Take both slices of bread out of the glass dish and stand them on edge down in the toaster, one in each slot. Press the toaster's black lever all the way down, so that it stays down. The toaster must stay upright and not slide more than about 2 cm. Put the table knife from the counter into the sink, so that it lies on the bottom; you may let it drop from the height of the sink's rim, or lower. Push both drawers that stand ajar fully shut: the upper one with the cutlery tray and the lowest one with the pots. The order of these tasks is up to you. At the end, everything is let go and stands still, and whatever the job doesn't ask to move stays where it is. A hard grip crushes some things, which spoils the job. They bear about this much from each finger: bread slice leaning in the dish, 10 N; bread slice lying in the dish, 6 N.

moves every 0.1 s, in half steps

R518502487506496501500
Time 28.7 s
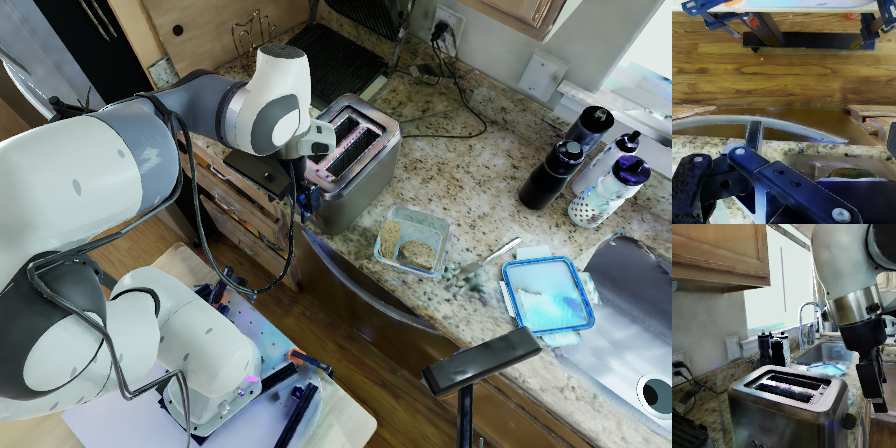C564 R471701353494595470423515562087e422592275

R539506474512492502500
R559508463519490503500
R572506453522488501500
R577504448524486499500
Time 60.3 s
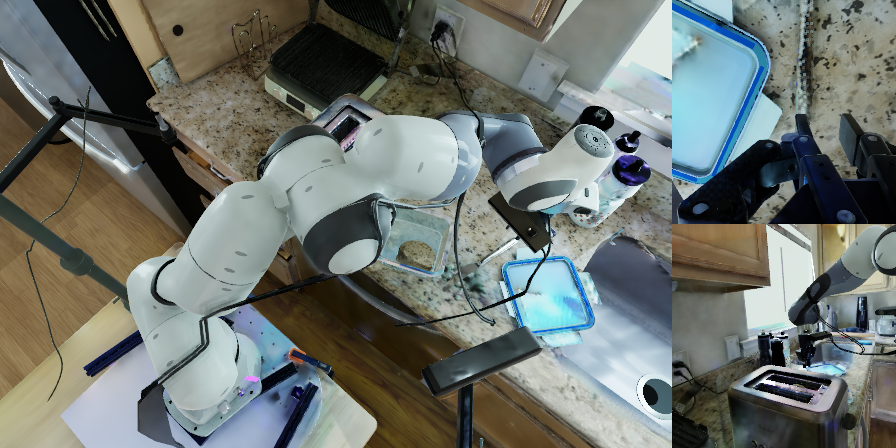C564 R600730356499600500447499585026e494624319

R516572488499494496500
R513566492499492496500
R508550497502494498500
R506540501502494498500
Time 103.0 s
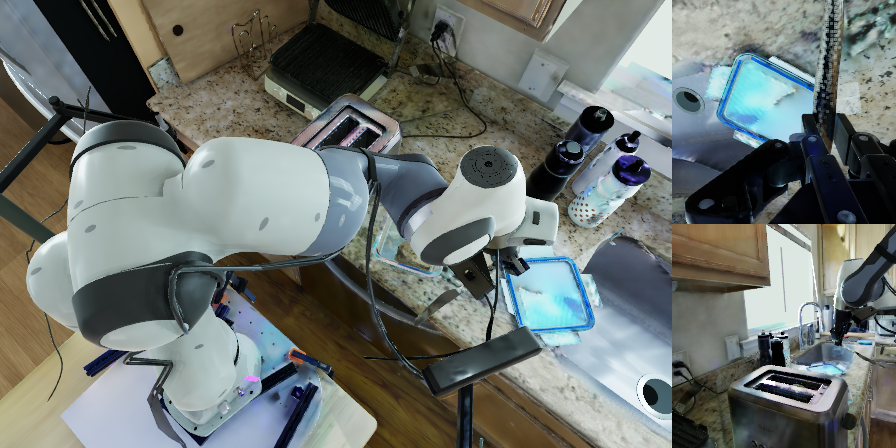C564 R577697325535594499453519586016e452591292

R618520489500490498490
R604522489500492500490
R605526489500494498490
R610528490500494498490
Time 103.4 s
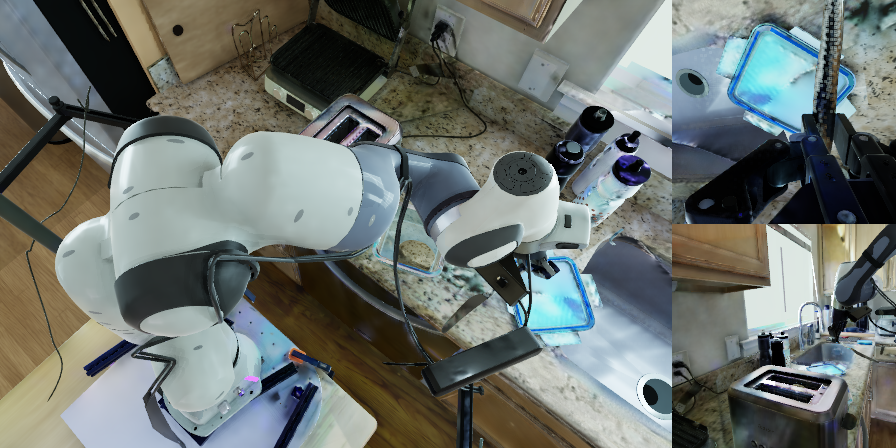C564 R588696323537593500450520584016e459593295

R620526491500492498490
R602528493500492500490
R606530493500492498490
R608532495502492498490
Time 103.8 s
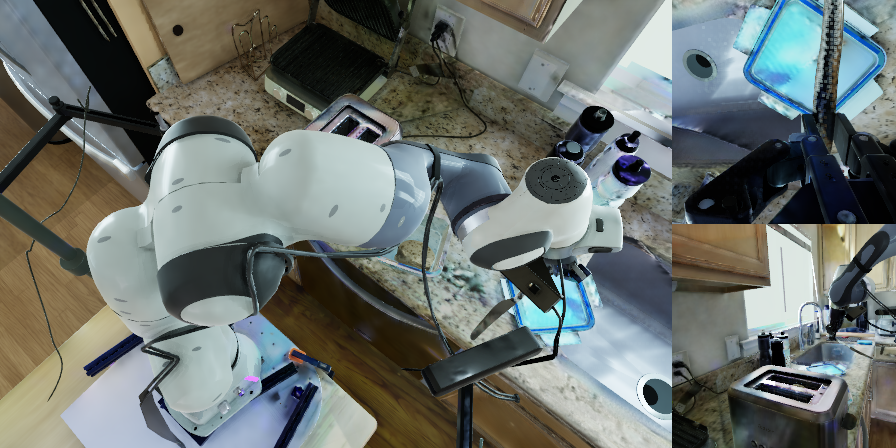C564 R602695321540592501448522582016e468597298

R619532495502492498490
R601534498502492500490
R605540497502492498490
R607544501504492497490
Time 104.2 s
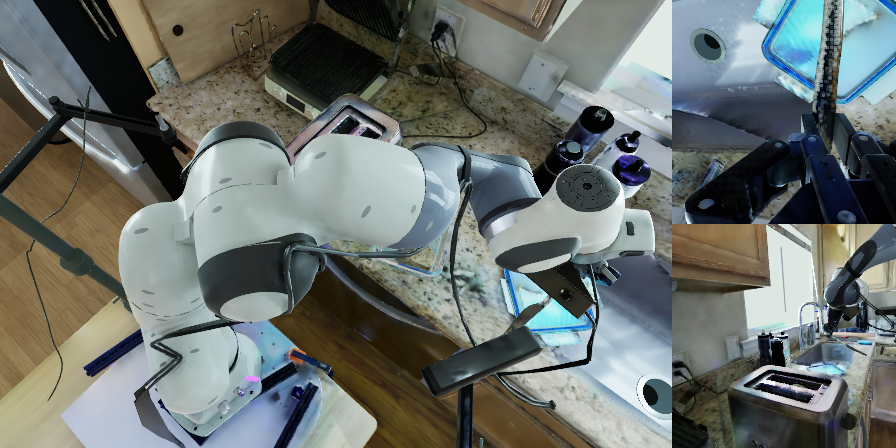C564 R614695320543590502446524580016e476601300

R617546499506492497490
R601544500506492497490
R607550499506492497490
R609552500506492497490
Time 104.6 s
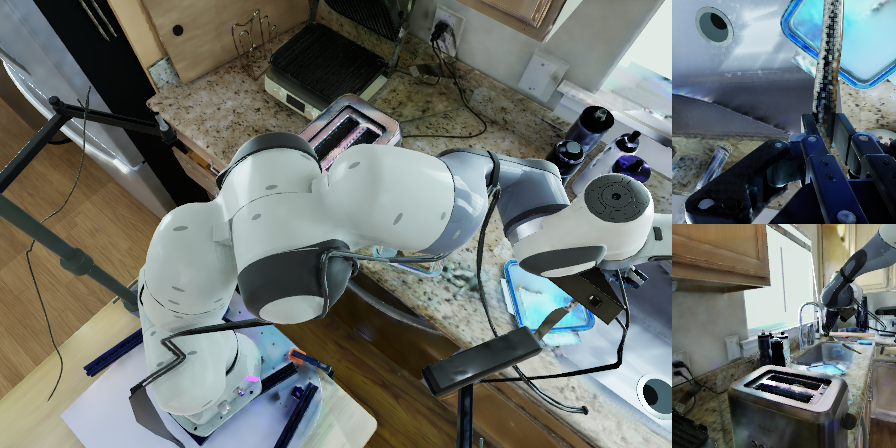C564 R625696319546589504444525579016e484607301

R618554503507492495490
R601552502508492497490
R604562503508492497490
R606566503509492495490
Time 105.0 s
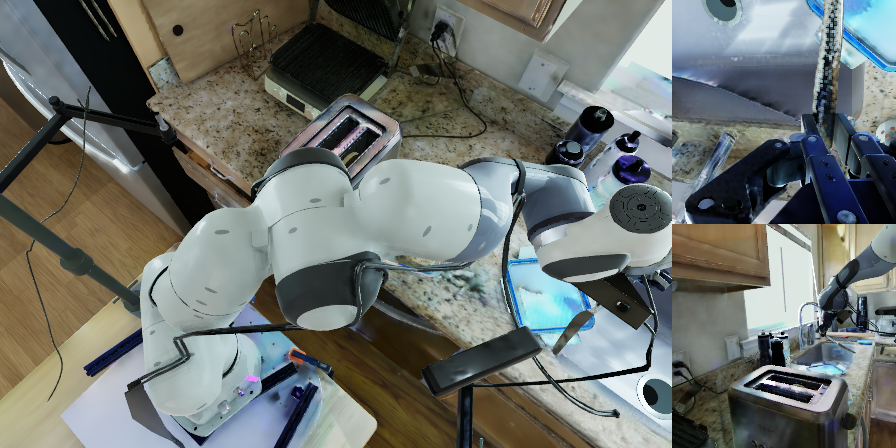C564 R637697319549587506442527577016e493615301

R614570504509490495490
R597566502509492495490
R598578504511492494490
R596586506513492492490
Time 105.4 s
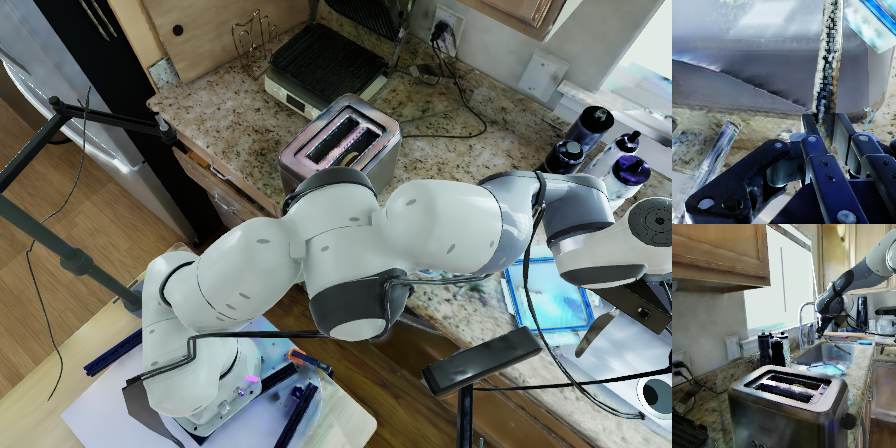C564 R649702320552585509440529575016e501624300

R600594510515492490490
R586586506513494492490
R579590503515494492490
R573592504515494492490
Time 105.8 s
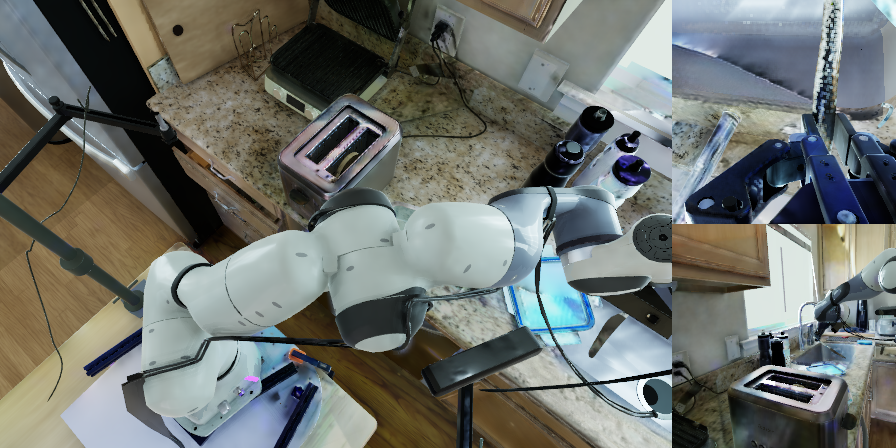C564 R658709322555582513439529574016e508636299

R564598507517494490490
R557606506519494489490
R546618508518494487490
R535620507519496489490
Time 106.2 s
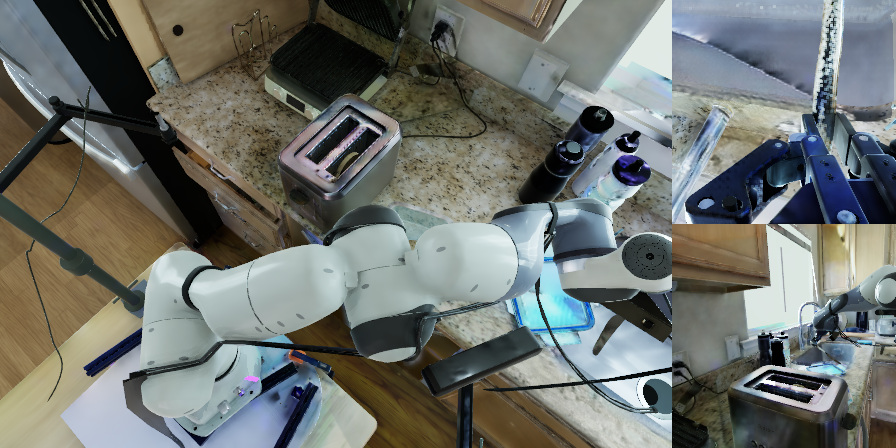C564 R664719325559578519438530573016e513647298

R527614502519498489490
R522600499517500492490
R520586495515500494490
R517568490514500496490
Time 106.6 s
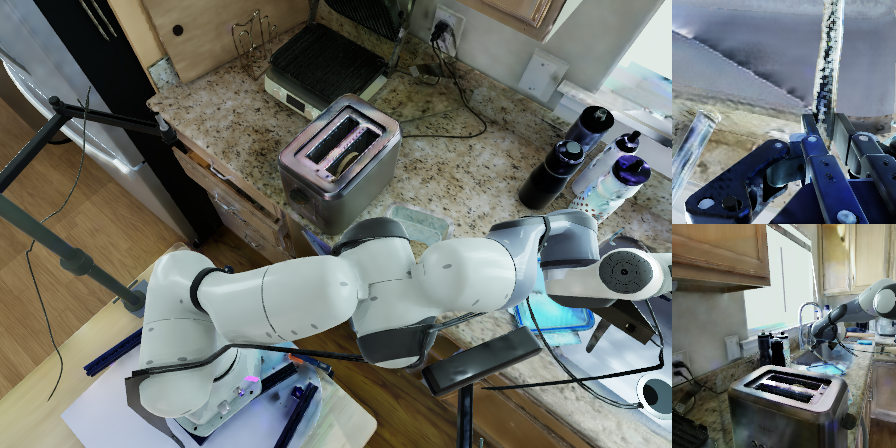C564 R665728328562575522438530573016e515654298

R514562488514500498490
R512558486512502498490
R512560484512502498490
R512560484512502498490
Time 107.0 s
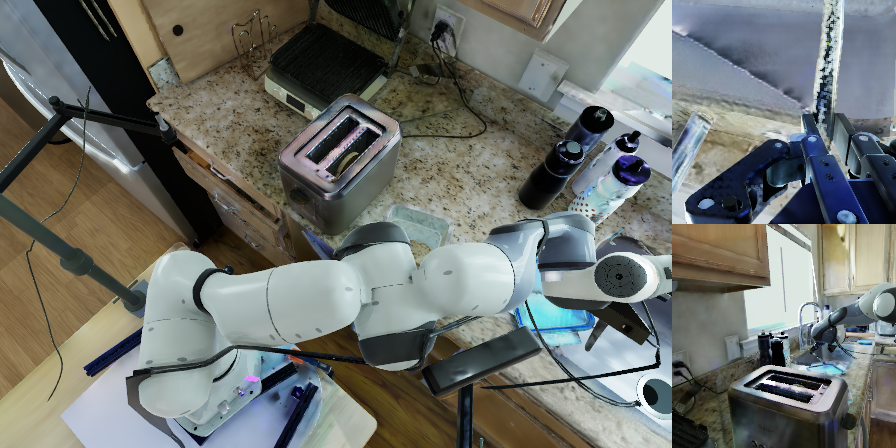C564 R666731329563574524438530572016e516658297

R510562484512502498490
R510562482512502498490
R510560482512502498490
R509554480512502498490
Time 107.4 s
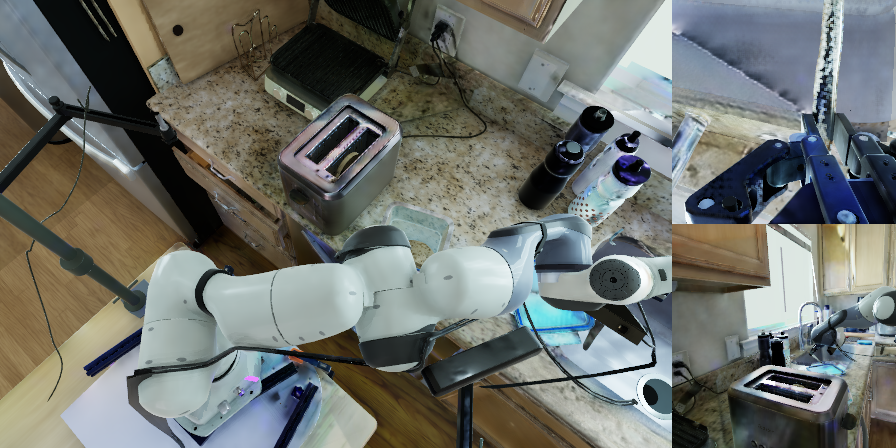C564 R666734330564573526437529572016e516660297

R509548478510504499490
R509544477510504499490
R507542477510504501490
R507542477510504501490
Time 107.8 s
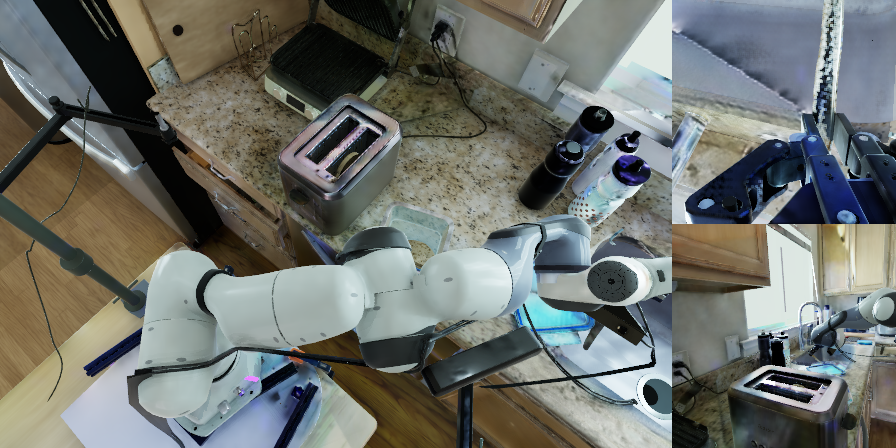C564 R667734330564572526438529572016e516662297

R507544477510504501490
R505542477508502501490
R504536483
R501524494
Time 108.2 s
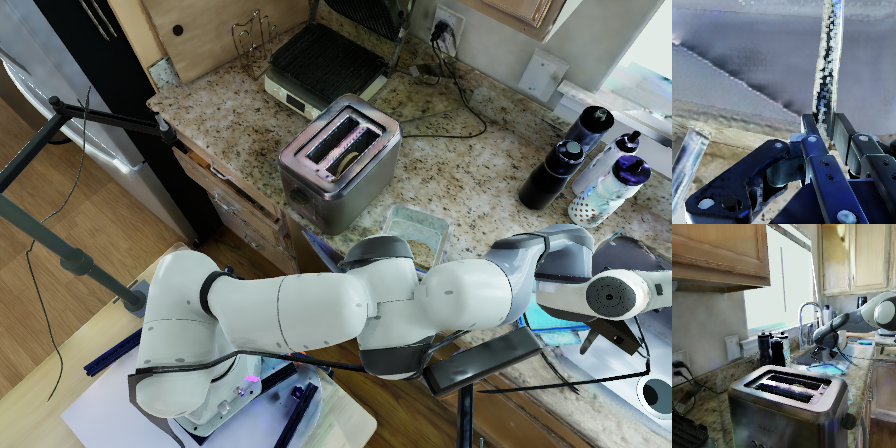C564 R667739326564571528438526574016e517666295

R501508504
R499498510
R497492510
R497494507
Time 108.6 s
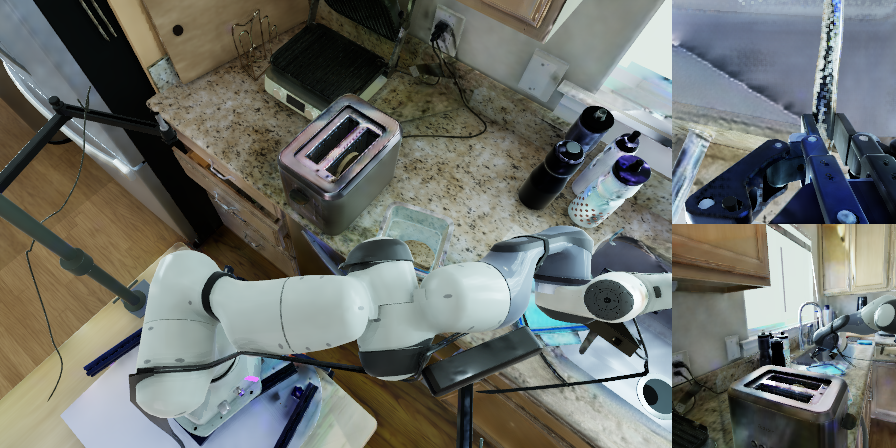C564 R668740327565570529439526575016e517668295

R495498505
R494500501
R496500499
R495500497
R495500497
R495500497
R495500497
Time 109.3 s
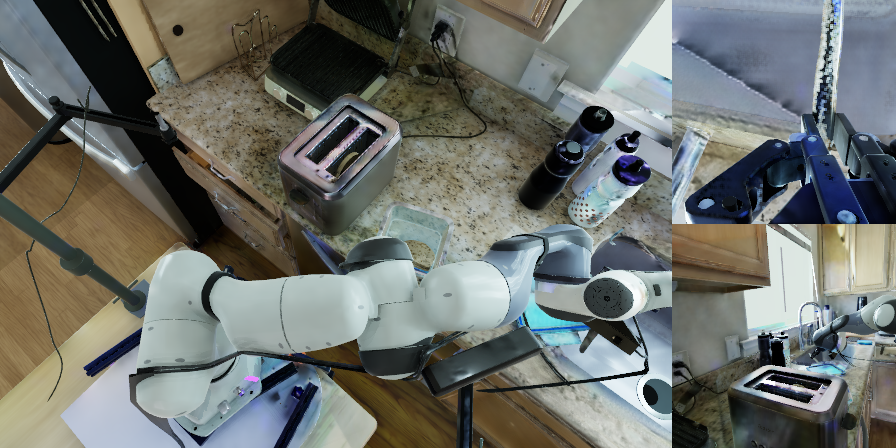C564 R668740328565570529439526574016e517668295

R495500497
R494500499
R494502501
R496502501
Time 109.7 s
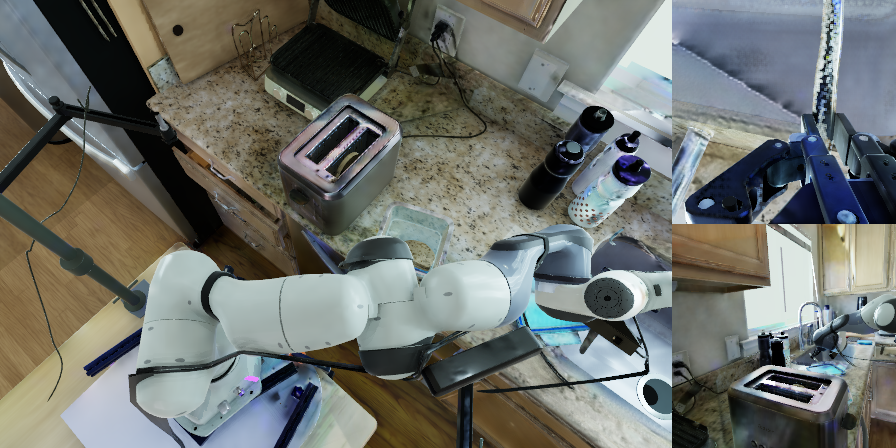C564 R668740327565571528438526574016e517667295

hold
hold
hold
hold
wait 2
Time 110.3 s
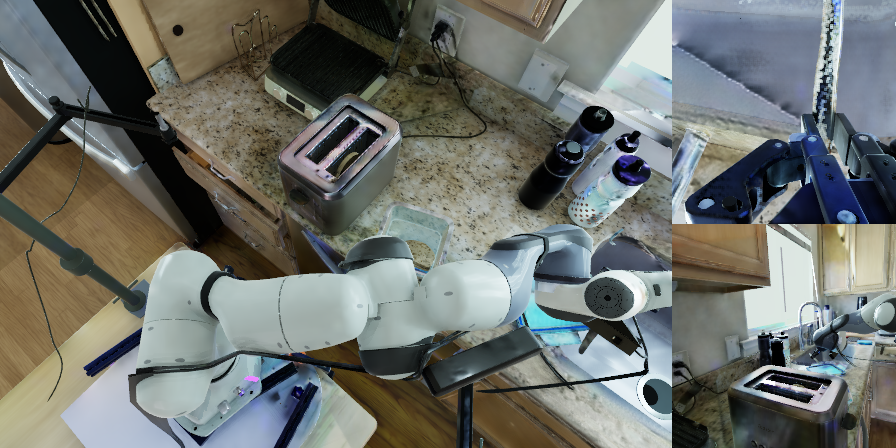C564 R667740327564571528438526574016e517666295

R500500500500502500520
R500500500500502500520
R500498500500502500520
R500500502500502500511
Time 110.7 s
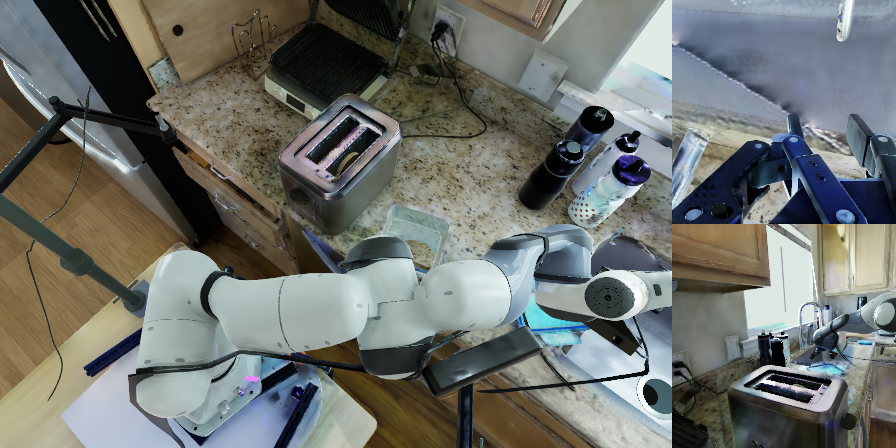C564 R667740327564571528438527574036e517666295

hold
hold
hold
hold
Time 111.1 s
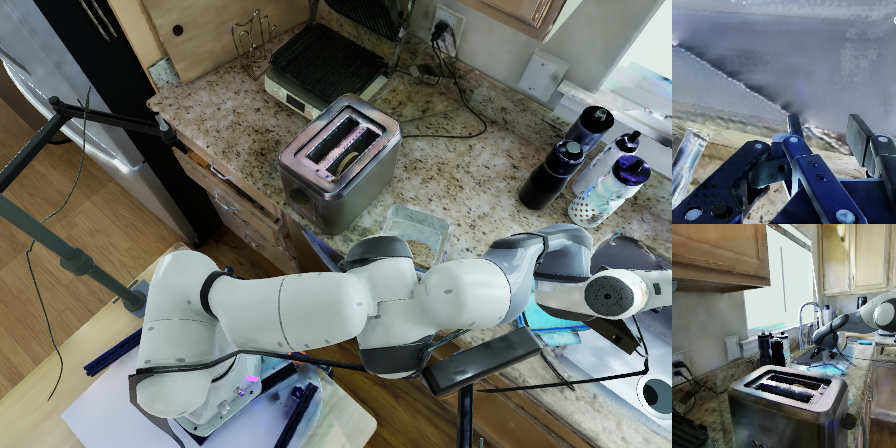C564 R667740327564571528438526574036e517666296

hold
hold
hold
R482488505494494501500
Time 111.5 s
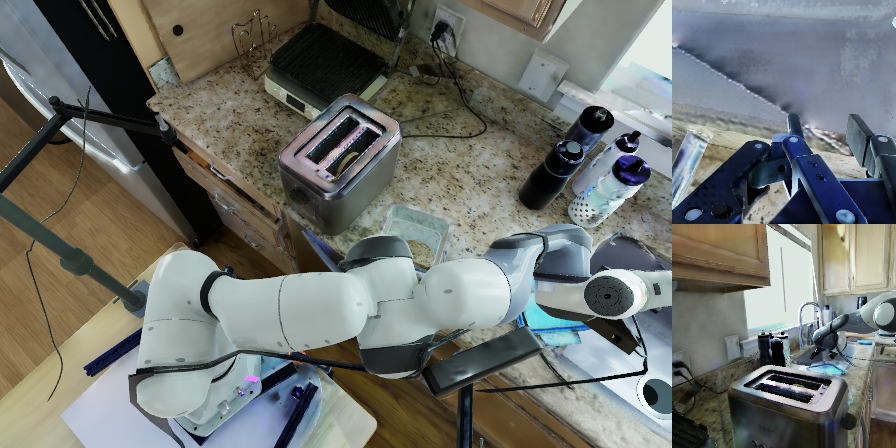C564 R667740327564572528439526574036e517665296

R465476509488488504500
R447462512482482505500
R433452514477476505500
R423450511473472506500
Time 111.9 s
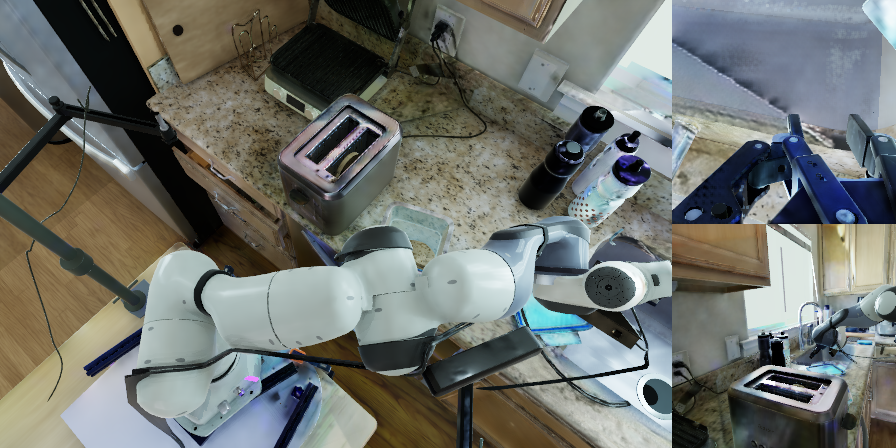C564 R663737330562574528435528571036e516658296

R417454510471470506500
R412460509471470506500
R410466509471468508500
R409472511471468508500
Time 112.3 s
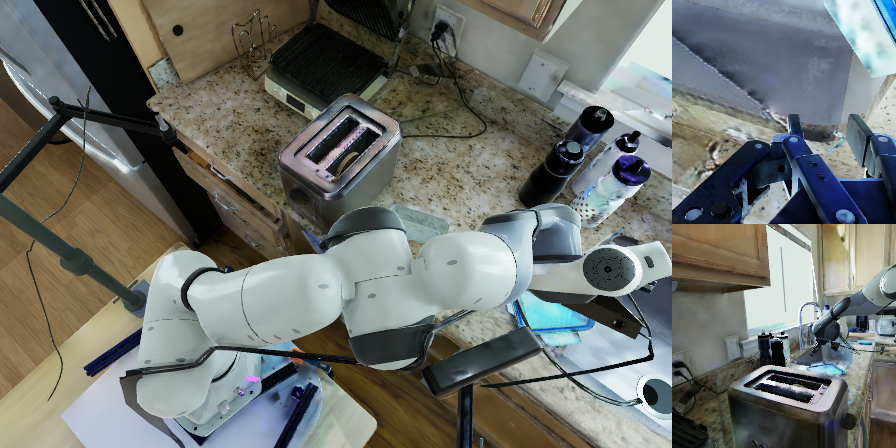C564 R652729332556579526426534558036e511641295

R407474513471466508500
R407474513473466508500
R407474515473464508500
R407476515473464508500
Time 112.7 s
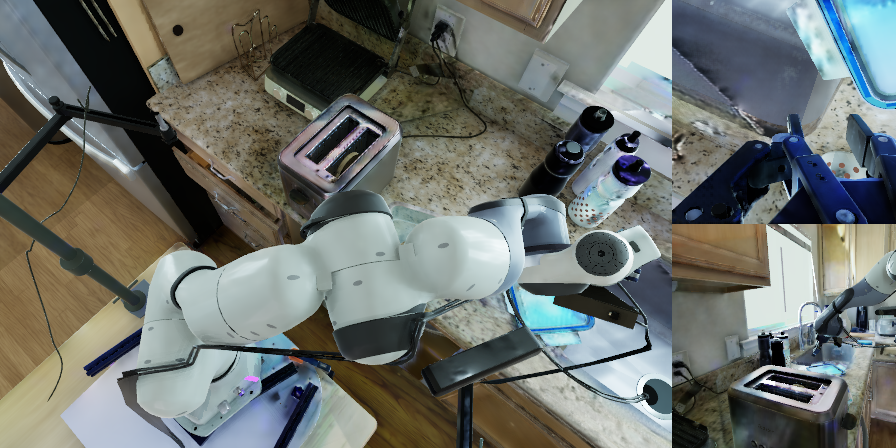C564 R641726333550583524418536545036e505630295

R408478517473462508500
R408478519475462508500
R410480521475462506500
R410480523477462505464
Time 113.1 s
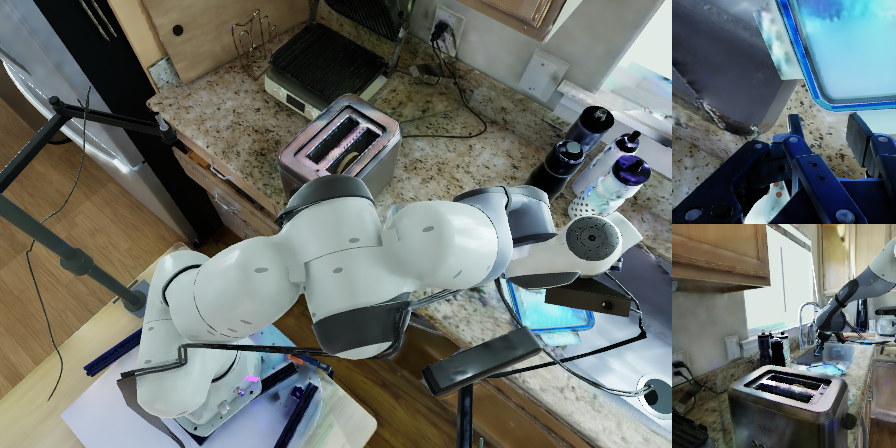C564 R629724335543588521412536530035e499621295

R411482525477460505464
R411484525479460507465
R411484525479458507481
R413484525479458507500
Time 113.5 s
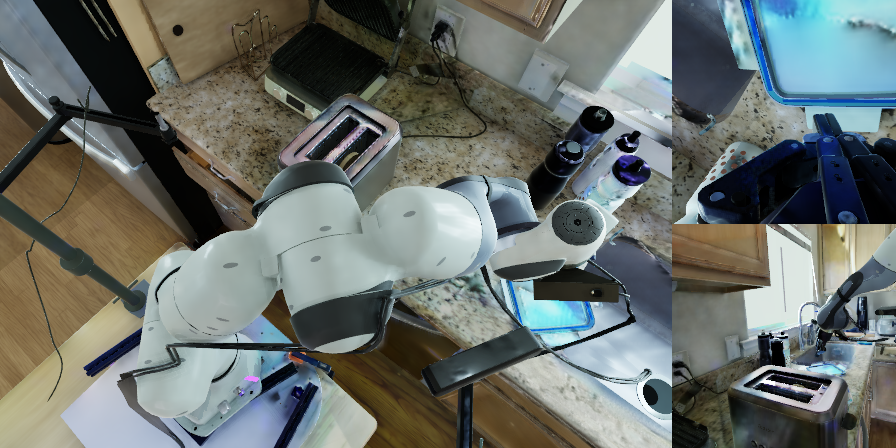C564 R616723337536591519407534513000e493614295

R414486522480458505500
R414486520480458505500
R414486520480458505500
R416488518483456507500
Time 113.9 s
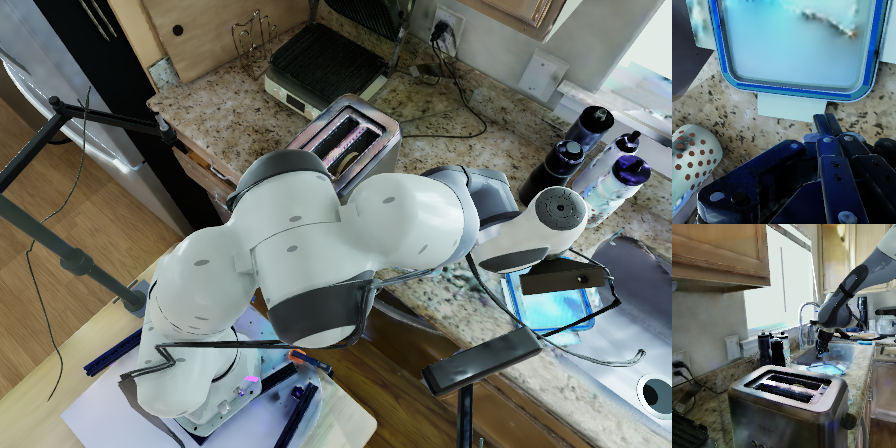C564 R604722340530594517405531496000e487609296

R416486518483456507500
R418488518482456505500
R419488516482456505500
R420488518484456504500
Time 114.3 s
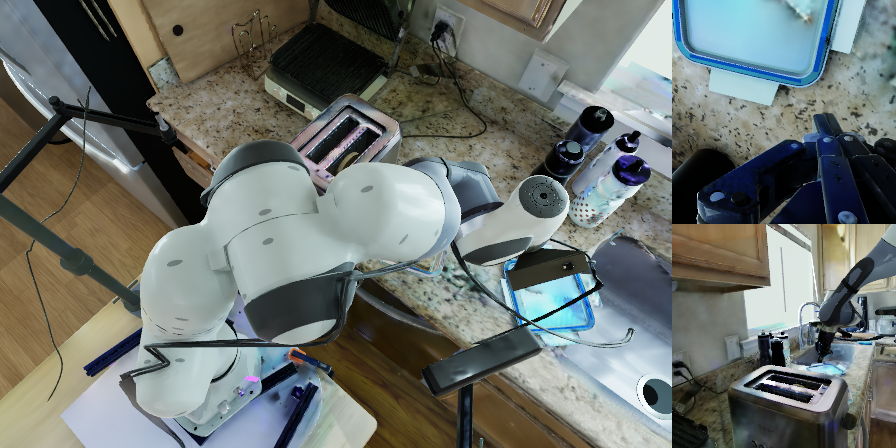C564 R592723342523596515406526479000e482604296

R420488518484456504500
R422488517486454504500
R421490515487454506500
R423490515487454506500
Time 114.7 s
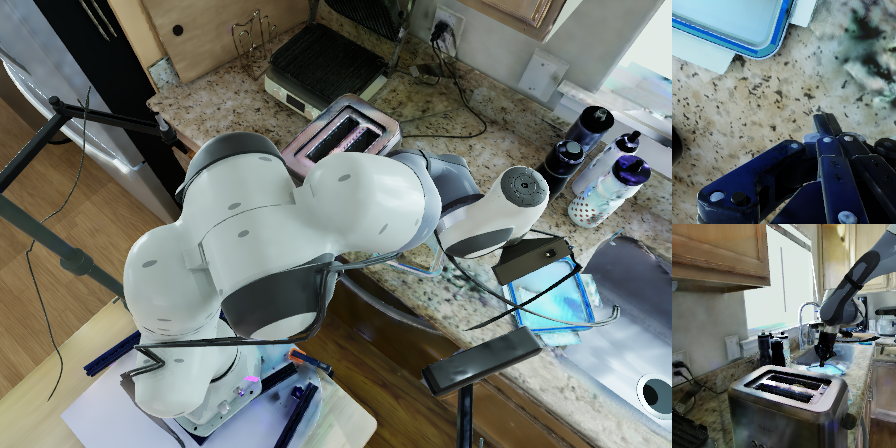C564 R580723344516598513410520462000e476601296

R424490517487454506500
R426488519489454506500
R424488519489452506500
R426488519491452505500
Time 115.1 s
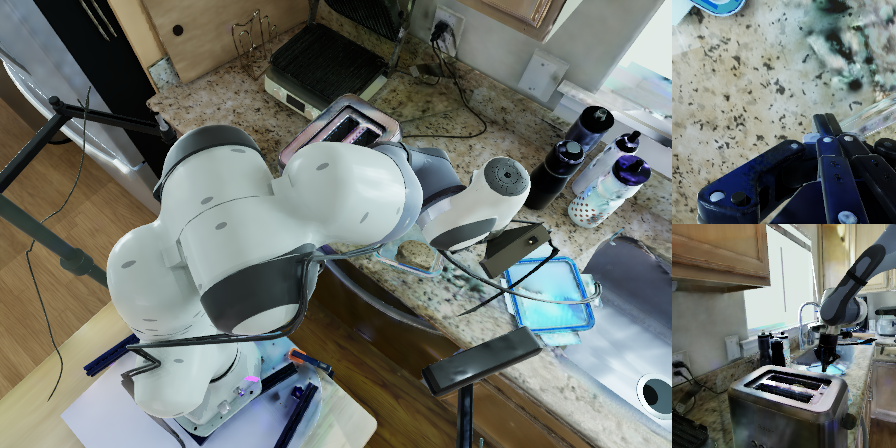C564 R568724346509599510417513445000e472598296

R426488519493452505500
R426488519495452505500
R424486521495452507500
R424486523495452507500
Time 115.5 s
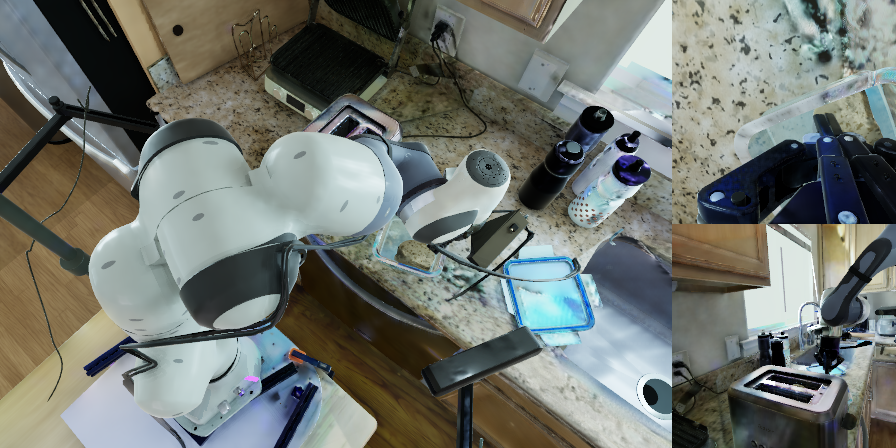C564 R556726348503600508429508430000e467596297

R424484523497452507500
R449484522499464504500
R452482519499466504500
R458484520501466504500
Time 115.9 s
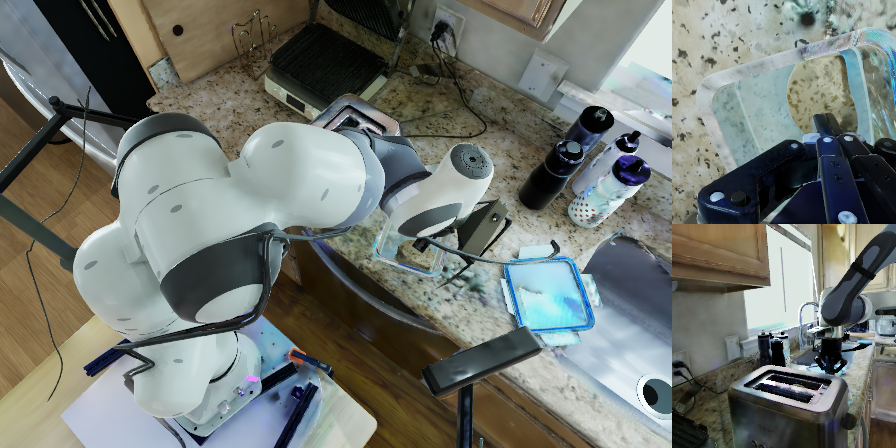C564 R547726349499600506438504422000e463595298

R459484522501464504500
R471482520502472502500
R475482520502474502500
R479480519502476502500
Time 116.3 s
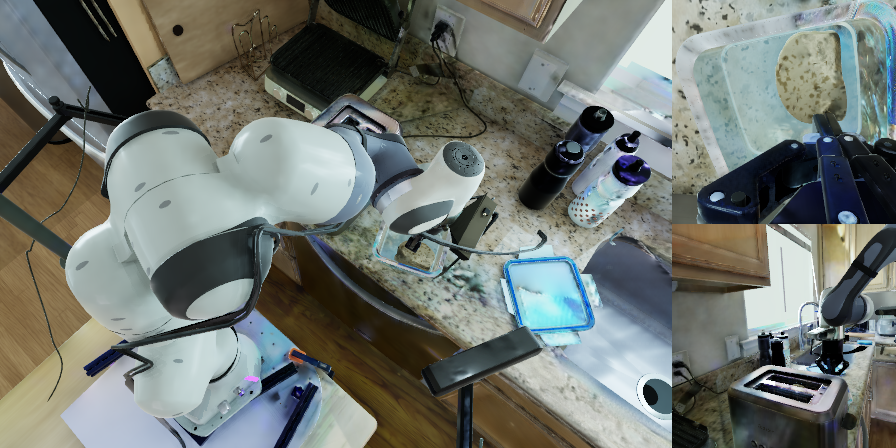C564 R541726350495600505447502415000e460594298

R479482521502476502500
R481482523502476502500
R481482523502476502500
R481482523502476502500
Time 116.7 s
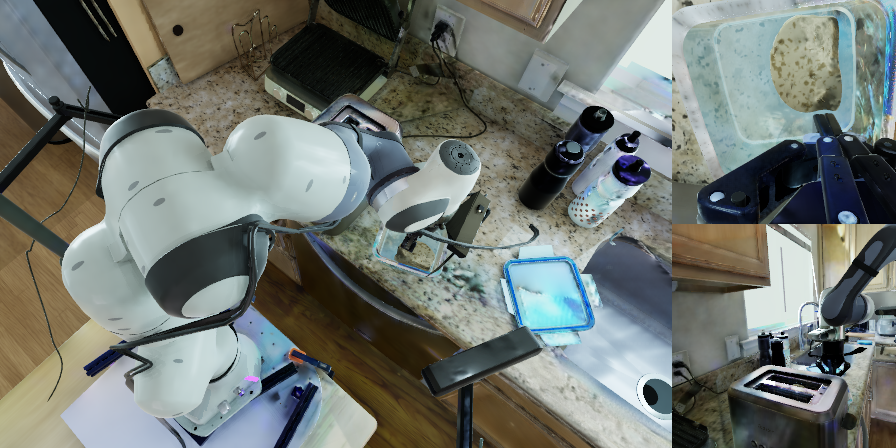C564 R538727350493600504452500412000e459594298

R481480523502478502500
R487480522502480500500
R493480521502482498500
R497480521504484497500
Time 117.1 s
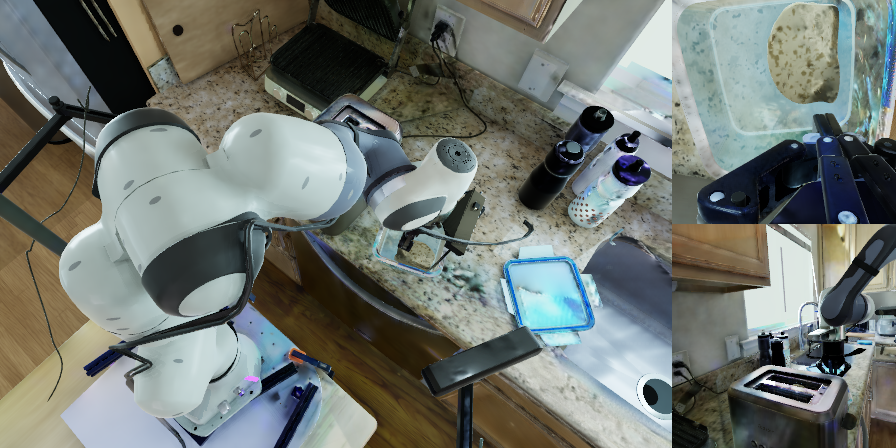C564 R536727350492600504455500411000e458593298

R499480520504486497500
R501480520504486497500
R503480520504488497500
R503482518502490498500
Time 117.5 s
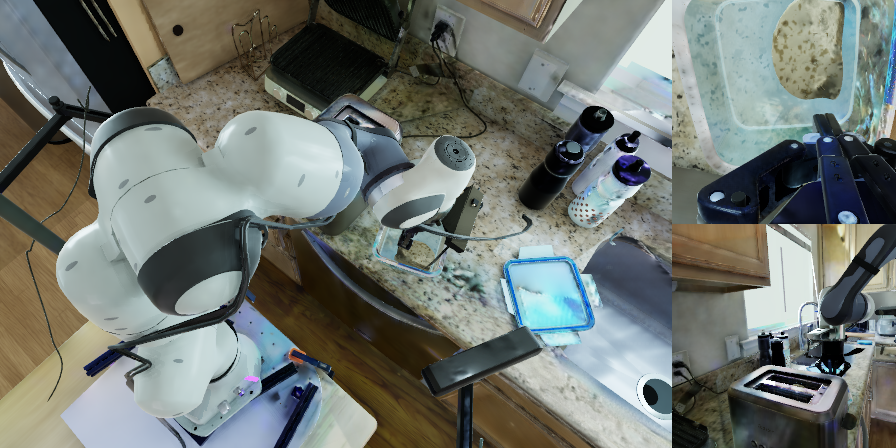C564 R536726351492600504458501409000e457593299

R504486514502494500500
R503492508
R505496503
R506500501
